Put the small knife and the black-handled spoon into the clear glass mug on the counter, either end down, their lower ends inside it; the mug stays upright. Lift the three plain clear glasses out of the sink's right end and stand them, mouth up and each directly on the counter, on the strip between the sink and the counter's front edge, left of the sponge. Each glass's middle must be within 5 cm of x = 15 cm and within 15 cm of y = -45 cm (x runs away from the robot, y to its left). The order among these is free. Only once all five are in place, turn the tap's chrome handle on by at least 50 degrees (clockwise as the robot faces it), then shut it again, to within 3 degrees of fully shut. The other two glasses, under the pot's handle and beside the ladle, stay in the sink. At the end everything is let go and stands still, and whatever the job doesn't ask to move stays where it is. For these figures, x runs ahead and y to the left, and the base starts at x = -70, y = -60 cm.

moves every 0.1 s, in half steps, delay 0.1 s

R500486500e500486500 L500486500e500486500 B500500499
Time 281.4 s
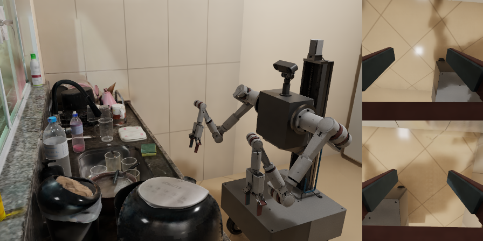C520 R520736738480598491462500593078e569728782 L581715540502600498461503592079e621707557 E500526

R506476500e502474501 L504474500e501474498
R504470500e513464501 L503470499e506466502
R506468500e511460500 L504466502e506462502
R506468500e506464500 L506466502e504464502
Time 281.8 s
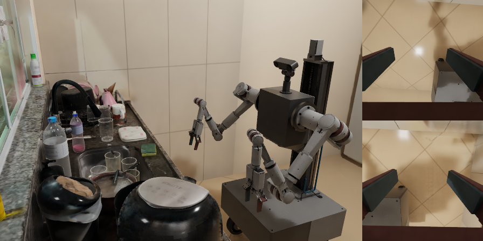C520 R520730738479597492463500593078e568723782 L580709540502600498461503592079e620702557 E500526

R506468500e504466500 L504466500e503466499
R504468500e512462503 L503468499e506464500
R506466500e512460503 L506466500e507462503
R506468500e506464500 L506466502e504464502
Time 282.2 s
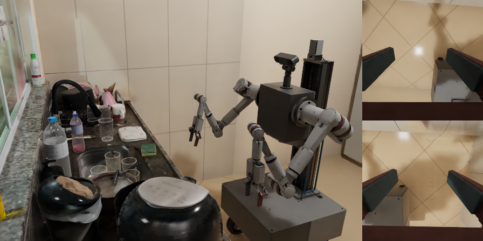C520 R520723738479597492463500593078e568716782 L580702540502600498461502592079e620695557 E500526

R504470500e516462502 L502468501e507464503
R506468500e514460502 L504466500e507460503
R506468500e508462501 L504466500e506464502
R508468501e504464500 L504466502e503464499
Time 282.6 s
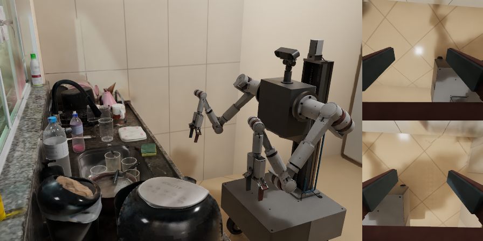C520 R520716738479597492463500593078e568709783 L580695540502600498461502592079e621688557 E500526

R504468502e513462501 L504468502e508464501
R506466500e511460500 L504466500e507462503
R506468500e506464500 L504468500e504464502
R506468500e504466502 L504468502e502466501
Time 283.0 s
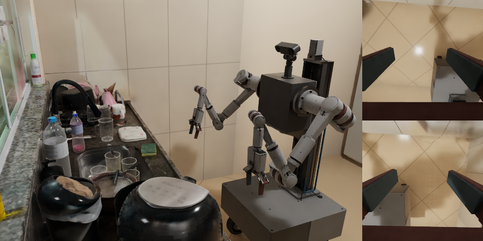C520 R520709738479597492463500593078e568702783 L580688540502600498461502592079e621681557 E500526

R504470500e512464503 L504468500e506464502
R506468500e513460501 L506466500e506462502
R508468501e506464500 L504466502e504464500
R507468499e503466499 L504466502e501466498
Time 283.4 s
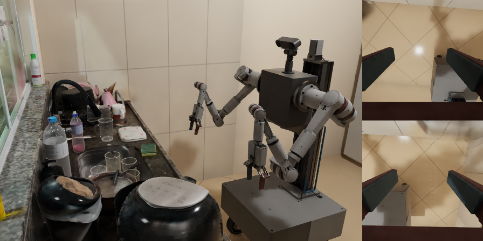C520 R520703738479597492463500593078e568695783 L580681540502600498461502592079e621674557 E500526

R503468499e511462500 L503468499e506464502
R506468500e513460501 L504466500e506462502
R508468501e506464500 L506466502e504464502
R508468501e503466499 L504466502e503466499
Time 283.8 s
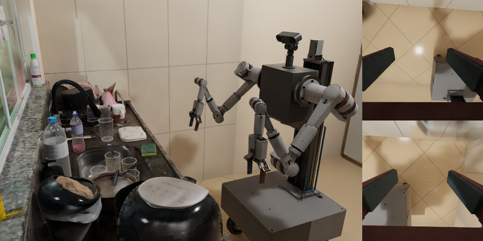C520 R520695738479597492463500593078e568688783 L580674540502600498461502592079e620667557 E500526

R503468499e511462500 L503468499e506464500
R504466500e510460502 L506466500e507462503
R508468501e506464500 L506468500e504466502
R504470500e514462502 L503470499e507464503
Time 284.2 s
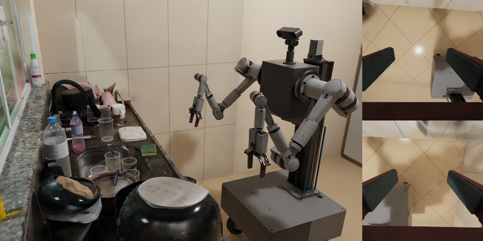C520 R520689738479597492463500593078e568682782 L580667540502600498461502592079e620661556 E500526

R506468500e513460501 L504466502e507460503
R506468500e508462501 L504466502e504464502
R507468499e503464499 L504466500e503466499
R504468500e513462501 L504468500e508464501
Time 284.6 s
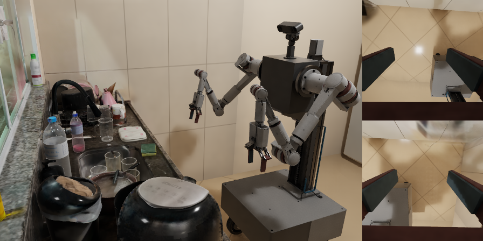C520 R520682738479597492463500593078e568675782 L580660540502600498461502592079e620654557 E500526

R506466500e513460501 L506466502e507462503
R506468500e506464500 L504466502e504464502
R506468500e504466502 L504466500e502466501
R504470500e512464503 L504468500e506464502
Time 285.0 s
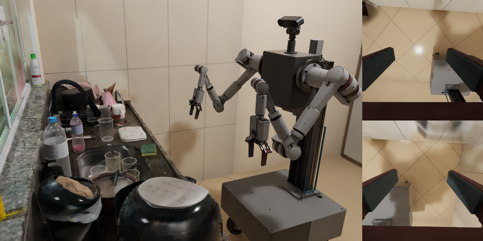C520 R520674738479597492463500593078e568668782 L580653540502600498461502592079e620647557 E500526

R508468501e512462503 L504466502e506462500
R508468501e506464500 L504466502e504464500
R503470499e513462501 L504468500e507464503
R506466500e513460501 L504466500e507462503
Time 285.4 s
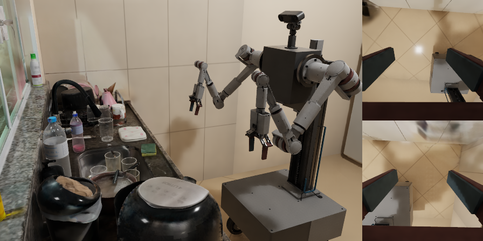C520 R520667738479597492463500593078e568661782 L580646540502600498461502592079e620640557 E500526

R508468501e506464500 L504468500e504464502
R506468500e504466500 L504468500e503466499
R504468500e511462500 L504468502e506464502
R506468500e512460503 L506464502e506462502
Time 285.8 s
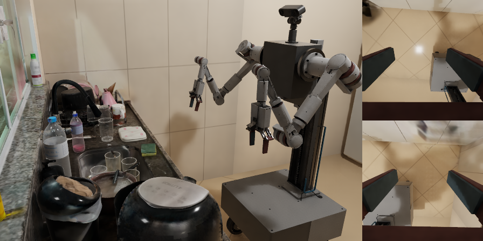C520 R520660738479597492463500593078e568654782 L580639540502600498461502592079e620633557 E500526

R506468500e506464500 L504466502e504464500
R506468500e503466499 L504468500e503466499
R504470500e512462503 L504468500e506464502
R506466500e510460502 L504466500e506462502
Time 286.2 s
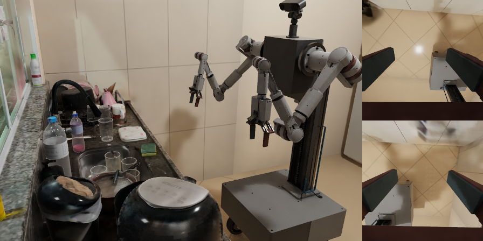C520 R520653738479597492463500593078e568647782 L580632540502600498461502592079e620626557 E500526

R506468500e506464500 L504466500e504464502
R504470500e514462502 L504470502e507464503
R506466500e513460501 L504466502e507462503
R506468500e508462501 L504466500e504464502
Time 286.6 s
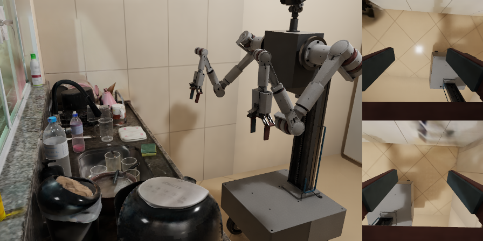C520 R520646739479597492463500593078e568639783 L580625540502600498461502592079e620619557 E500526

R506476500e504474500 L504474500e503474499
R504492500e513486501 L504490500e508486501
R509498499e506494500 L506498502e504494502
R506502500e503500499 L504502502e502500501
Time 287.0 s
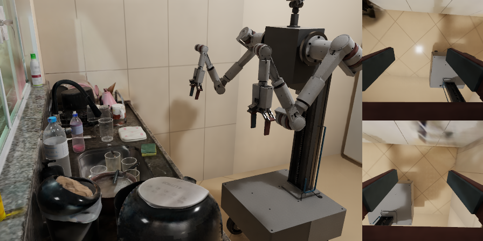C520 R520642739479597492463500593078e569635783 L580621540502600498461502592079e620614557 E500526

R506502500e504500500 L504500502e503500499
R506502500e504500502 Le503500499
R506502500 L504502500
R504502500
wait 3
B505501502
B509503505
B514504506
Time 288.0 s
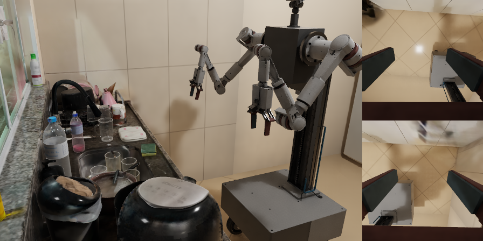C520 R520642738479598492463500593078e568635782 L580621540502600498461503592079e620614556 E500526

B517505507
B518506508
B518506509
B518506509
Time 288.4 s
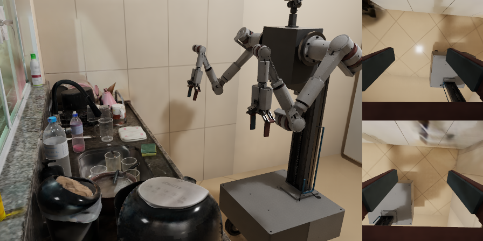C520 R516642734480598491461500592078e564635779 L579621536502600498460503592079e619614554 E500526

B518506509
B518506509
B518507508
B518507508
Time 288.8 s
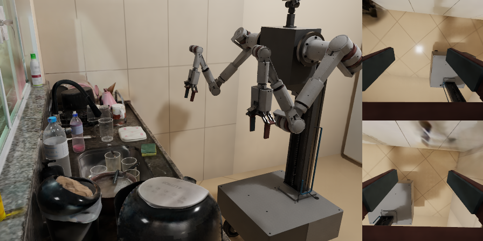C520 R511642728480598491460500592078e558635774 L577621532502600498458503591079e617614550 E500526

B519507509
B519506509
B519506509
B518506509
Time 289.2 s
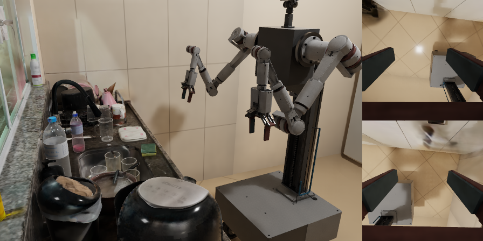C520 R506642723480598491458500591078e553635769 L576621527502600498457503590079e616614546 E500526

B518506508
B518507508
B518507508
B518507509
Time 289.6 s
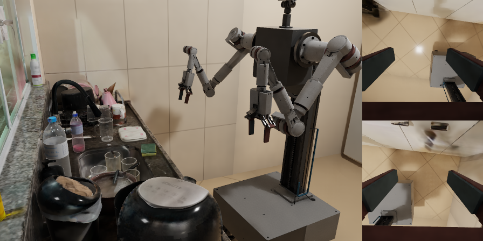C520 R502642717480598490457500590078e548635764 L575621523502600498455503589079e614614542 E500526

B519506509
B519506509
B519506509
B518506508
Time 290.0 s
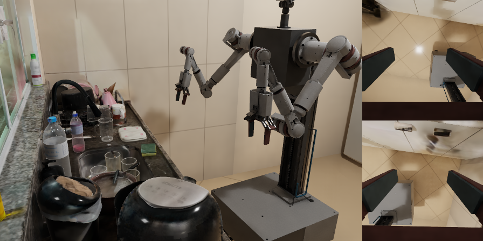C520 R497642711480598490455500589078e542635759 L574621518502600498454503589079e613614538 E500526

B518506508
B518506509
B518507509
B519507509
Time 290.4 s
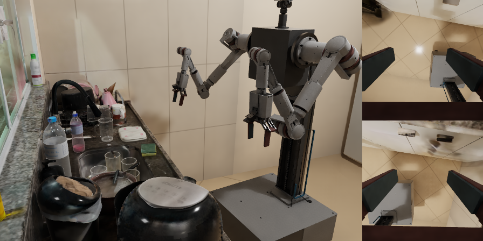C520 R493642705480598490454500589078e537635754 L573621514502600498452503588079e611614534 E500526

B519507509
B519506508
B518506508
B518506509
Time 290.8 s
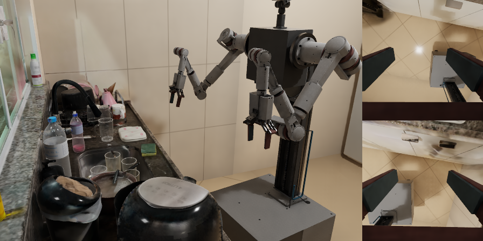C520 R489642699481598489452500588078e532635749 L572621509502600498451503587079e610614530 E500526

B518506509
B518506509
B518506508
B518507508
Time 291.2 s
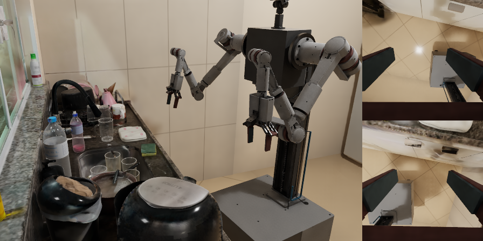C520 R485642693481598489451500587078e527635743 L571621504502600498449503586079e609614526 E500526

B519507508
B519507508
B519506509
B519506509
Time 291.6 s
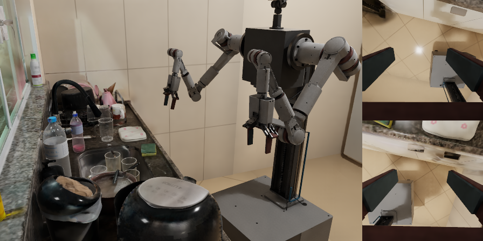C520 R481642687481598489449500586078e523635738 L570621500502600498448503585079e607614522 E500526

B518506509
B518506509
B518506509
B518506509
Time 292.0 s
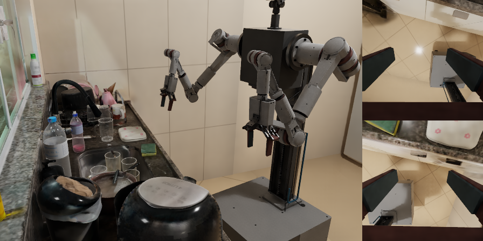C520 R477642681481598488448500585078e518635732 L569621495502600499447503584079e606614518 E500526

B519506508
B519507508
B519507509
B519507509
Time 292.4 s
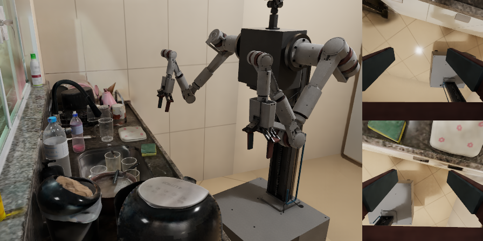C520 R473642675481598488446500584078e513635727 L568621490503600499445503584079e605614514 E500526

B518506509
B518506509
B518506509
B518506508
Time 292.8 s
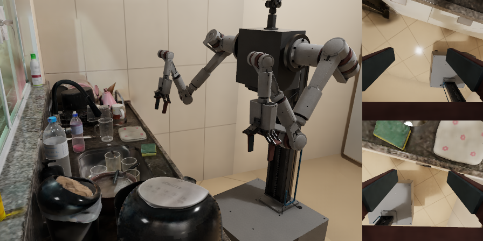C520 R469642668482598488445500584078e508635721 L568621486503600499444503583079e604614510 E500526

B519506508
B519506509
B519506509
B519506509
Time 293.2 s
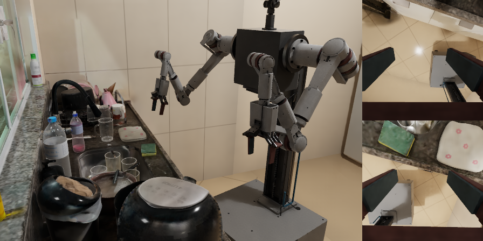C520 R466642662482598488444500583078e504635716 L567621481503600499442503582079e603614506 E500526

B518506509
B518506508
B518507508
B518507508
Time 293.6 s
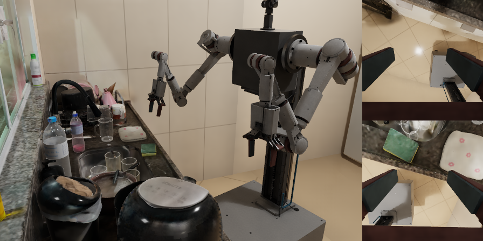C520 R462642655482598487442500582078e499635710 L567621476503600499441503581079e602614502 E500526

B519507509
B519506509
B519506509
B519506509
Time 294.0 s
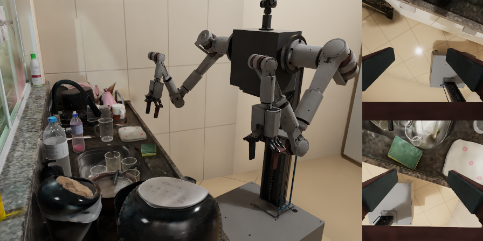C520 R459642649482598487441500581078e495635704 L566621471503600499440503580079e601614497 E500526

B519506508
B518506508
B518506508
B518506509
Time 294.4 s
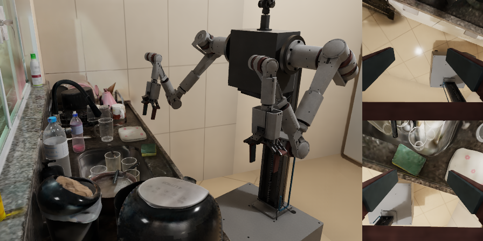C520 R456642642482598487440500580078e491635698 L566621467503600499438503579079e600614493 E500526

B519506509
B519506509
B519506509
B519506509
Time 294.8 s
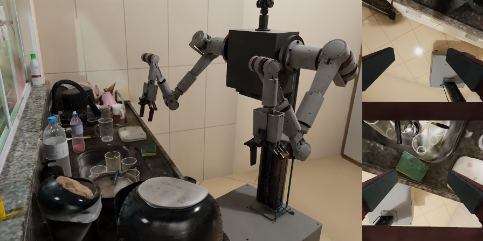C520 R452642636483598486438500579078e487635692 L566621462503600499437503578079e600614489 E500526

B518506508
B518506508
B518507509
B519507509
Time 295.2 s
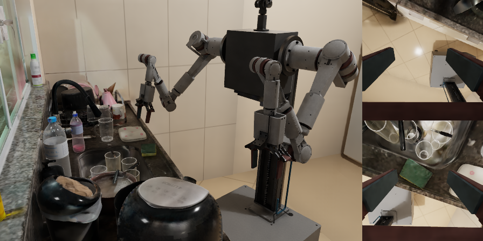C520 R449642629483598486437500578078e483635686 L565621457503600499436503577079e599614485 E500526

B519507509
B519506509
B519506508
B519506508
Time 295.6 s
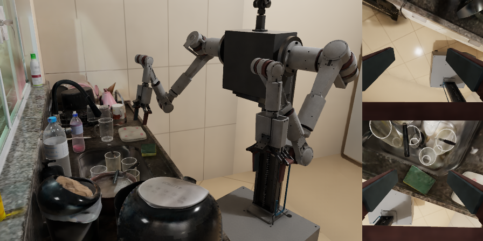C520 R446642622483598486436500577078e479635679 L565621452503600499434503575079e599614481 E500526

B519506509
B519506509
B519506509
B518506509
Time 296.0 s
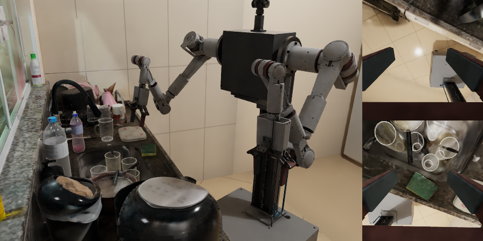C520 R444642615483598485434500575078e475635673 L565621448503600499433503574079e598614477 E500526

B514505506
B509503503
B505502502
hold
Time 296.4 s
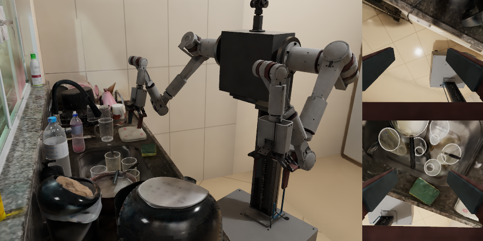C520 R442642610483598485433500575078e472635669 L565621444503600499432503574079e598614473 E500526

hold
hold
hold
E328612
E328612
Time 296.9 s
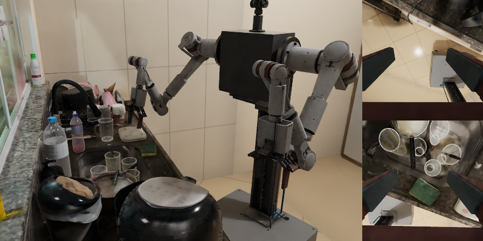C520 R441642610483598485433500575078e472635668 L565621444503600499432503573079e598614473 E496529

E375565
E446515
E489501
hold
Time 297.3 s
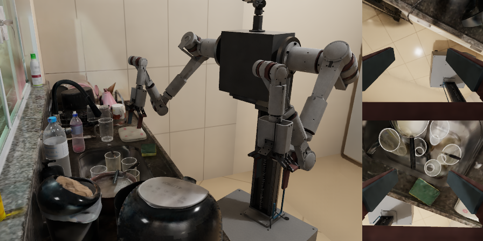C520 R441642610483598485433500575078e472635668 L565621444503600499432503573079e598614473 E466549

hold
R494504499501510504500
R488508498503520508500
R485516494502532512493
R481522493504542517493
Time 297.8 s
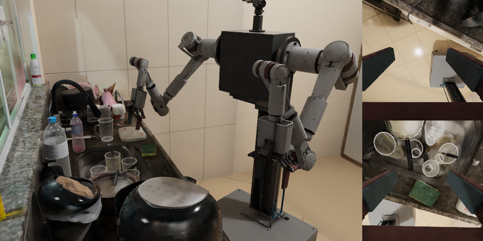C520 R439644610478597489443497582077e474636668 L565621444503600499432503573079e598614473 E466549

R481524493505544519489
R479524491505544519493
R479526491505544519491
R479526491505546519494
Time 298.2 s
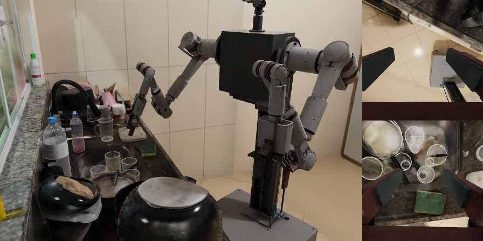C520 R434649609462593503477487596065e478638664 L565621444503600499432503573079e598614473 E466549

R479526491504546519491
R479524491504546519493e509500467
R481524491505546519490e505498460
R477522491505546519493
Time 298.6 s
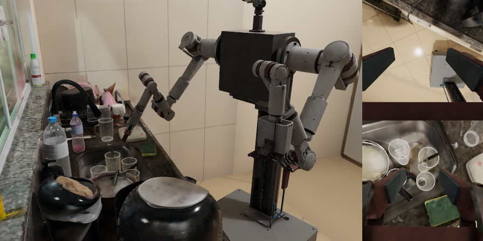C520 R429655608453586522516484597054e482639657 L565621444503600499432503573079e598614473 E466549

R479524491506546517491
R479524491505546519494
R479524489505546519491
R479524489506546517493
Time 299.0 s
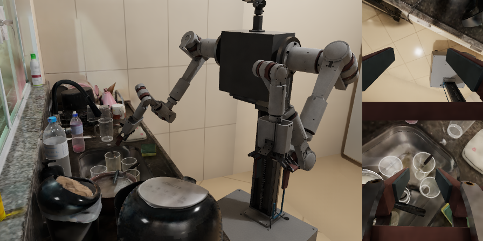C520 R424661607453577543553486583044e484638646 L565621444503600499432503573079e598614473 E466549

R479526493504546519491
R478528497504546519494
R479532507506546517493
R478532513506544517495
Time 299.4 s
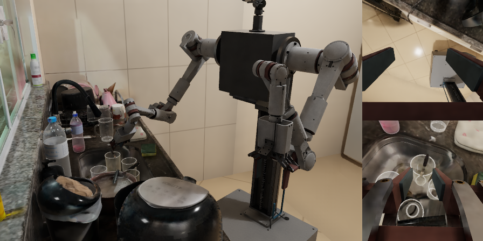C520 R419667606462569561581494558033e484634634 L565621444503600499432503573079e598614473 E466549

R483528520504532513500
R487524522501522506500
R494514513500512502500
R497502504
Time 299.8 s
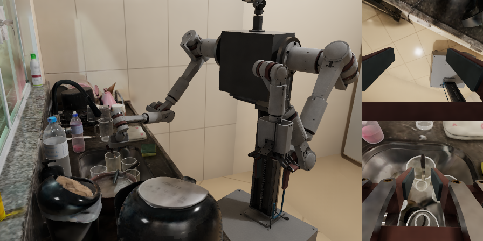C520 R416673610471565570592500538030e482631628 L565621444503600499432503573079e598614473 E466549

hold
hold
R494510515
R486520530502500502500
R485524538
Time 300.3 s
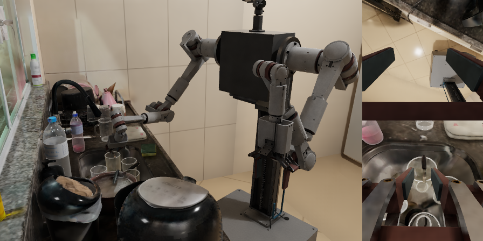C520 R414674612471564571593501538030e481631629 L566621444503600499432503573079e598614473 E466549

R485526538
R487524533
R490522527
R493518519
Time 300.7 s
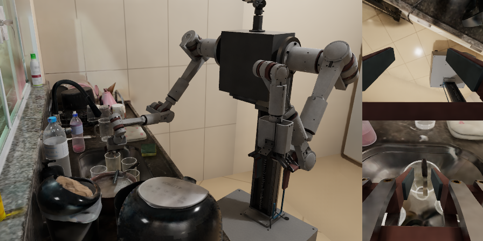C520 R411680619470564571593501538030e481633634 L566621444503600499432503573079e598614473 E466549

R494512515
R494512515
R494512515
R497506510500500500471
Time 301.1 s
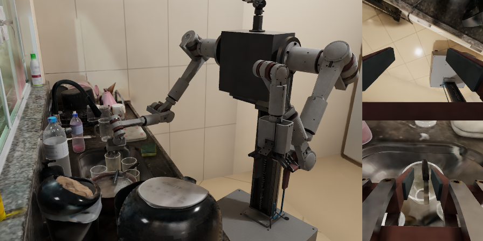C520 R409682622470564571593501538030e481634637 L566621444503600499432503573079e598614473 E466549

R500500502500500500471
R500500500500500500484
R500500500500500500490
R500500500500500500490
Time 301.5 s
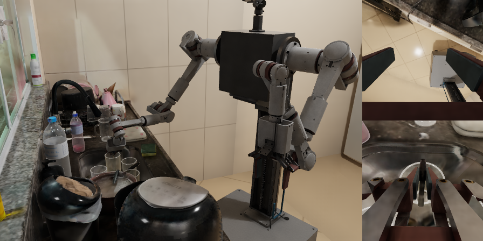C520 R409683623470564571593501537012e481635638 L566621444503600499432503573079e598614473 E466549

R500500500500500500489
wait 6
R500474502
R500448502
R492424515493486489490
R486404530489474478490
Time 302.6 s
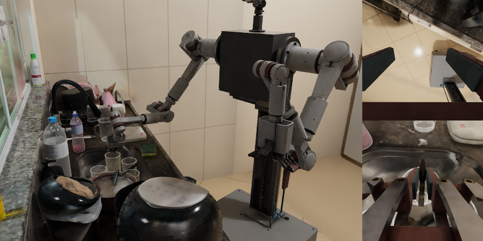C520 R409676624470566569591499541012e480634640 L566621444503600499432503573079e598614473 E466549

R480404546485468476490
R477408549482462471490
R476412553482462469490
R476416553484462470490
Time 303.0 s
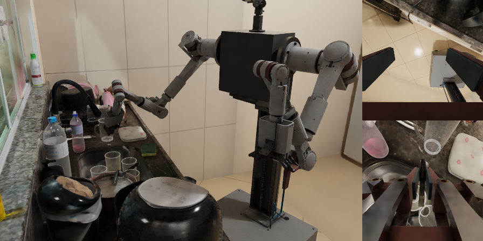C520 R406656632470579553575485565012e471633654 L566621444503600499432503573079e598614473 E466549

R476430553484464470490
R476440553482464469490
R476452553482462469490
R476462553482462469490
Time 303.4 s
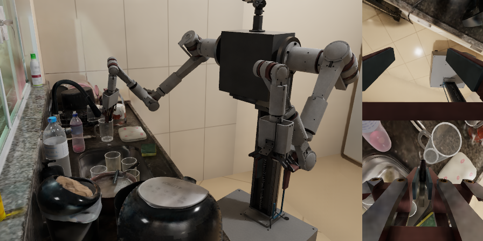C520 R402643643479592534546479586012e459626667 L566621444503600499432503573079e598614473 E466549

R481474552484464468490
R481480552484464468490
R480486554484462468490
R480492554482462467490
